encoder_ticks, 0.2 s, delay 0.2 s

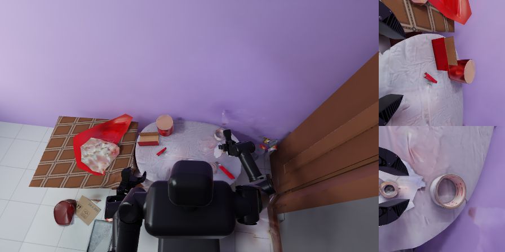R joints -19 -33 23 -90 -49 64 -14, 488 -265 52, 44 10 -89, 22 -98 0, 44. L joints 52 9 27 -134 9 23 -30, 270 332 167, 79 -22 -57, -27 -96 0, 94. Camera -89 12 1426, 48 -1 -88, 0 -100 1
1833,1677,2310,1025,1492,2780,1892,44,2645,2148,2350,519,2152,2308,1706,94

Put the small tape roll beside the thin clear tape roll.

1877,1659,2301,997,1491,2751,1894,45,2645,2148,2350,519,2152,2308,1706,94
